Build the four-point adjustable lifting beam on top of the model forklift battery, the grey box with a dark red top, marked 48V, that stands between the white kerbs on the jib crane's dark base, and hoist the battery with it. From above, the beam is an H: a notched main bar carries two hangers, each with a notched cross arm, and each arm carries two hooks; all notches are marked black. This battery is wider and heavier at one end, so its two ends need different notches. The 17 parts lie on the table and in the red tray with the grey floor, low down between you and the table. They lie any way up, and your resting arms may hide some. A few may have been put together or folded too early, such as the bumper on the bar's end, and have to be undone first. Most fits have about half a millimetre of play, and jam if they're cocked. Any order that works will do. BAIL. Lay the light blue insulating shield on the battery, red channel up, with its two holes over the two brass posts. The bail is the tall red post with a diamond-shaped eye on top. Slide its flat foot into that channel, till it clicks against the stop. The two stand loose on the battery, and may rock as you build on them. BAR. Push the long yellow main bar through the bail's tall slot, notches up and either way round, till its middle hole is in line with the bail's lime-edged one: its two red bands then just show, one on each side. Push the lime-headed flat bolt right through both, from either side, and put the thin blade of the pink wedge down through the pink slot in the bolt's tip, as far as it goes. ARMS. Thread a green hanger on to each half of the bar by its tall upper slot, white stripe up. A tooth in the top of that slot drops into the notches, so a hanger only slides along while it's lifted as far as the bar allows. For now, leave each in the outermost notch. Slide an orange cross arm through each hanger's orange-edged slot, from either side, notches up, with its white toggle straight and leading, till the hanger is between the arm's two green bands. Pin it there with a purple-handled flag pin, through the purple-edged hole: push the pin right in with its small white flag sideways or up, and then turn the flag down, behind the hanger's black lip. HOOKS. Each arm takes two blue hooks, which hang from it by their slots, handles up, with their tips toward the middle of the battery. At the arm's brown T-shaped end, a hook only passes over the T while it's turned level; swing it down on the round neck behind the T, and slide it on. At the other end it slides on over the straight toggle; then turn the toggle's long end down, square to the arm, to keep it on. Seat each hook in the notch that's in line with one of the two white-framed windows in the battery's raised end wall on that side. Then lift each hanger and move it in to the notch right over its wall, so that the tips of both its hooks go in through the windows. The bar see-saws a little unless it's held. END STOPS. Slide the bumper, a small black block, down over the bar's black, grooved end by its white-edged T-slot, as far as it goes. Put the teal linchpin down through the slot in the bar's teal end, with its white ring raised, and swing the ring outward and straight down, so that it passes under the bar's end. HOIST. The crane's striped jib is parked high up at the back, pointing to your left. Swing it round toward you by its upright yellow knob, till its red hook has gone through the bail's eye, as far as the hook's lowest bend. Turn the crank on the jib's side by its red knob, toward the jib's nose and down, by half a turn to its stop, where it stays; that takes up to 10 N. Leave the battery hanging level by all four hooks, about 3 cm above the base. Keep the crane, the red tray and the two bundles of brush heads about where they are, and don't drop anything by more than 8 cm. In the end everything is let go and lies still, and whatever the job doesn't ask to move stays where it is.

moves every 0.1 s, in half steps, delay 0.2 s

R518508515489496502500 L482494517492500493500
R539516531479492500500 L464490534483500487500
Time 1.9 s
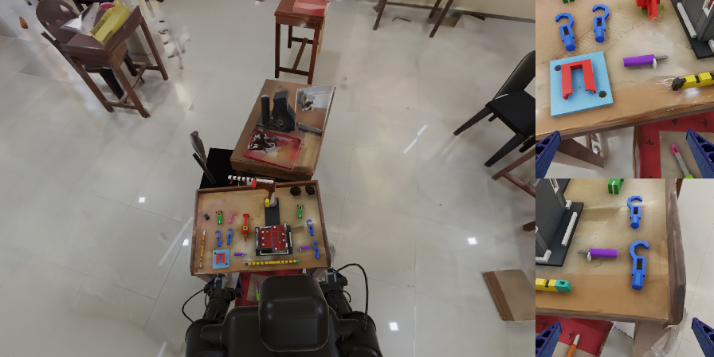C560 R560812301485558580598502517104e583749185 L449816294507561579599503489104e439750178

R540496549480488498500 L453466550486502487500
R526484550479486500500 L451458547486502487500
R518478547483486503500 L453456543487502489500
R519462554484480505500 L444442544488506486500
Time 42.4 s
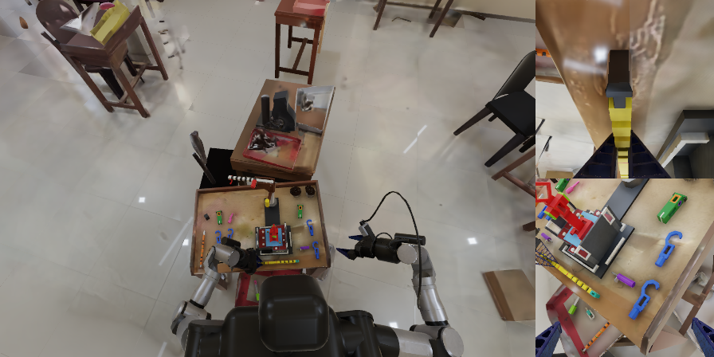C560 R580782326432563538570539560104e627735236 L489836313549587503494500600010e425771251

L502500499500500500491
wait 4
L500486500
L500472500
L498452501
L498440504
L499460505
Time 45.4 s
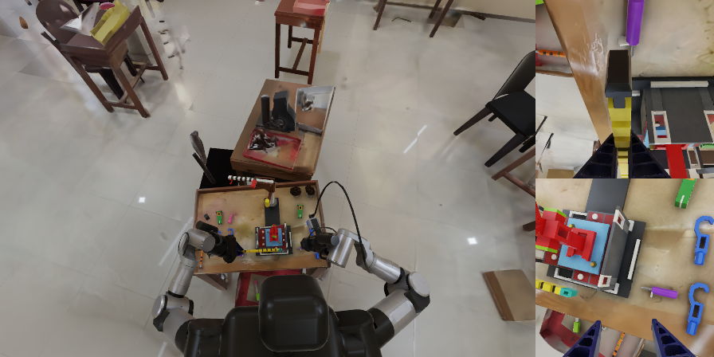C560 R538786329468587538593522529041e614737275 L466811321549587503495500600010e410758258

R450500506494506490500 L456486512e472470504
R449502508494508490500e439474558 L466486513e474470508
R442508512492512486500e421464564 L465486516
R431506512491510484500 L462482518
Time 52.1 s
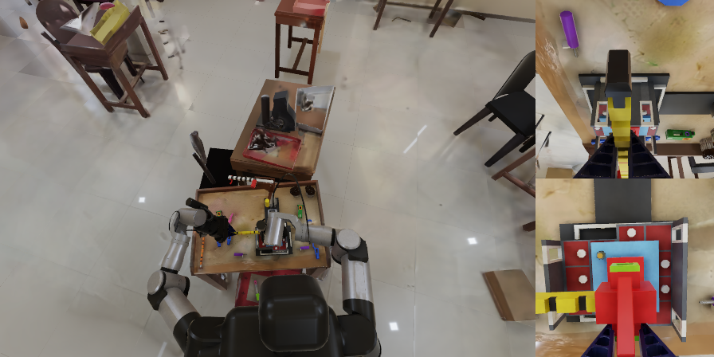C560 R504801339498596527600501505020e566725306 L457801341548588502495501600010e410742276

L513500502
L514500501
L510500501
L510500501
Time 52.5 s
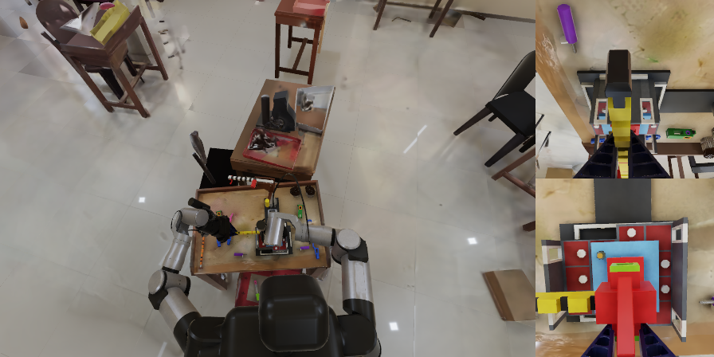C560 R504801339498596527600501505020e566725306 L459801341548588502495501600010e410742277

L512500500
L514500501
L512500500
L512500500
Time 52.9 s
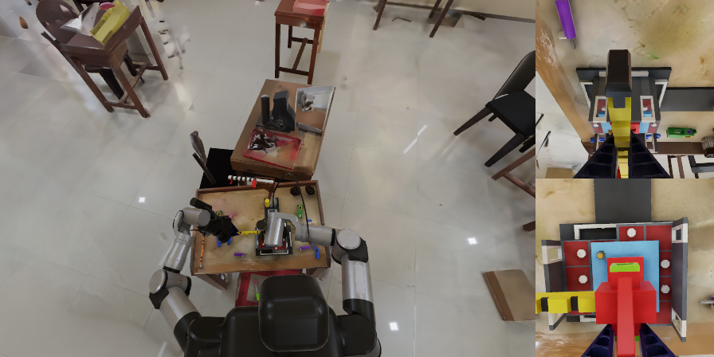C560 R504801339498596527600501505020e566725306 L461801341548588502495501600010e411743277

L513500502
L514500501
L510500501
L510500501
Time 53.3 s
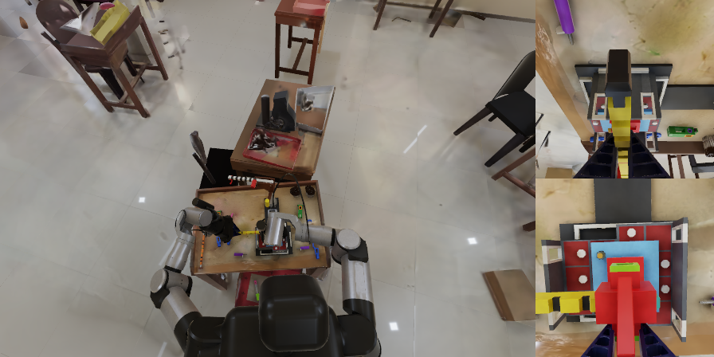C560 R504801339498596527600501505020e566725306 L463801341548588502495501600010e411743278

L513498502
L514498501
L512500500
L507500500
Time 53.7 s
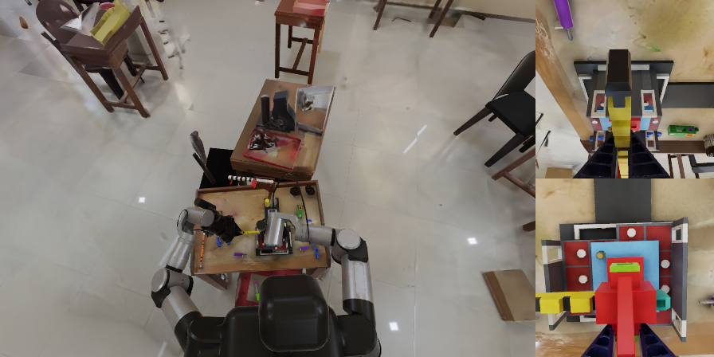C560 R504801339498596527600501505020e566725306 L465801342548588502495501600010e412743278

hold
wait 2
L507500500
L510500501
L512498500
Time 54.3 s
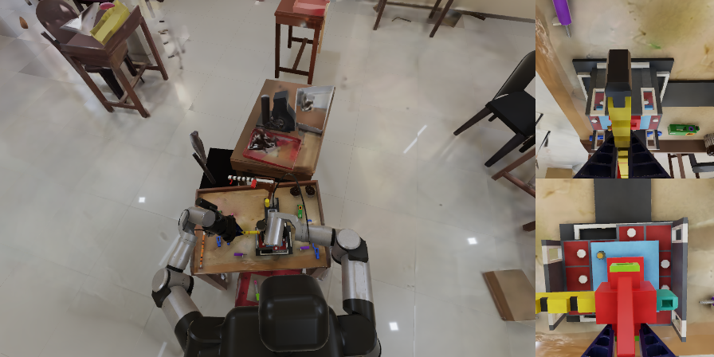C560 R504801339498596527600501505020e566725306 L466802342548588502495501600010e413743278

L509498499
L510498501
L513500502
L516500500
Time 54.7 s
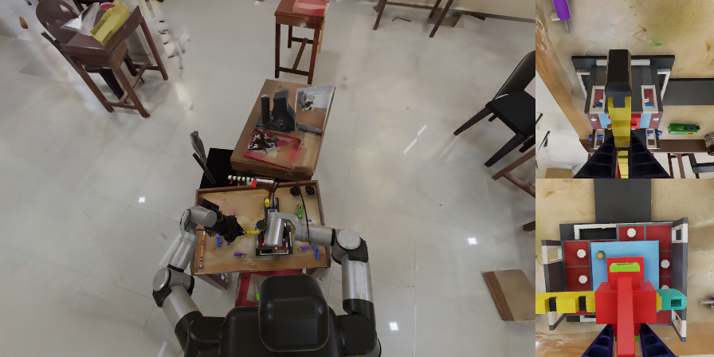C560 R504801339498596527600501505020e566725306 L468801342548588502495501600010e413744278

L512500500
L509498499
L510498501
L513500502
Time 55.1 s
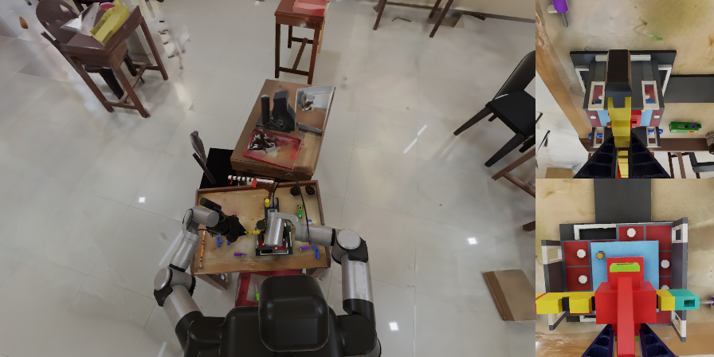C560 R504801339498596527600501505020e566725306 L470801342548588502495501600010e414744279

L510500501
L510500501
L512500500
L514500501
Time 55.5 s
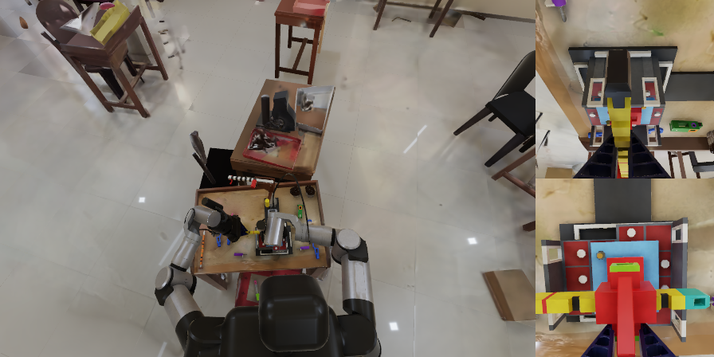C560 R504801339498596527600501505020e566725306 L472801342548588502495501600010e415744279

L510498501
L509498499
L510500501
L514500501
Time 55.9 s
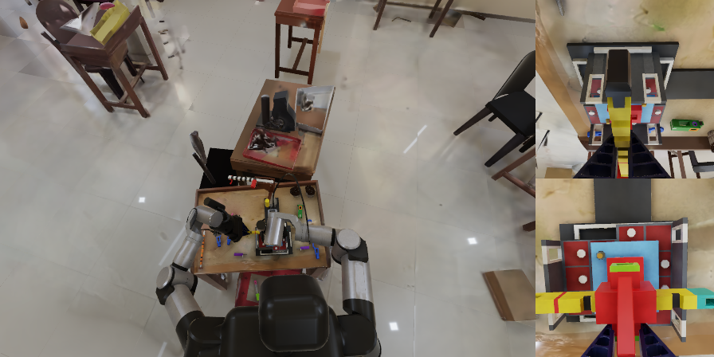C560 R504801339498596527600501505020e566725306 L474802342548588502495501600010e416745280

L512500500
L510500501
L510500501
L513498502
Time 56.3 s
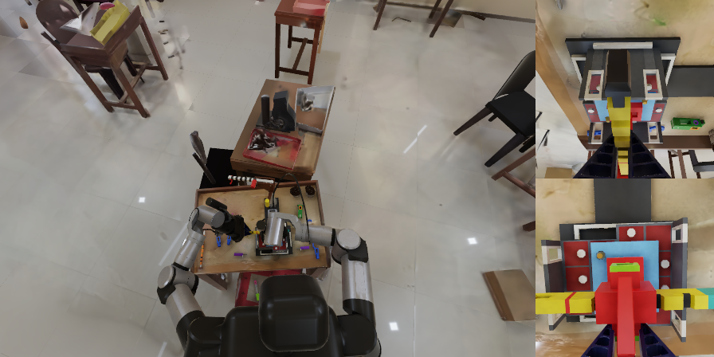C560 R504801339498596527600501505020e566725306 L476802342548588502495501600010e416745280

L507498500
L510500501
L512500500
L514500501
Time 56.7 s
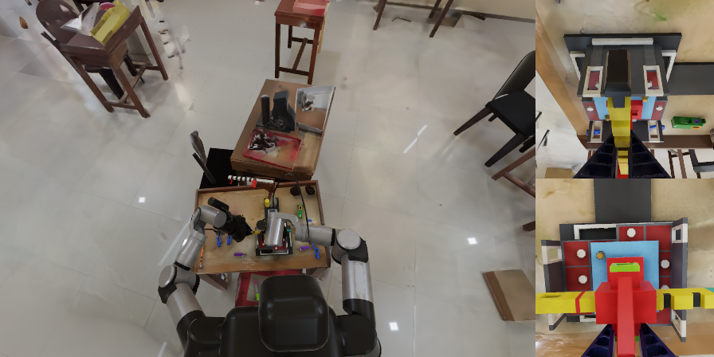C560 R504801339498596527600501505020e566725306 L477802342548588502495501600010e417745281

L510498501
L510498501
L510500501
L513500502
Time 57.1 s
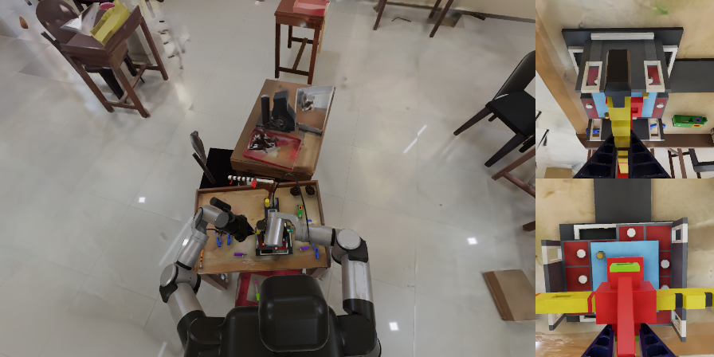C560 R504801339498596527600501505020e566725306 L480802342548588502495501600010e418745281

L510500501
L510498501
L510500501
L512500500
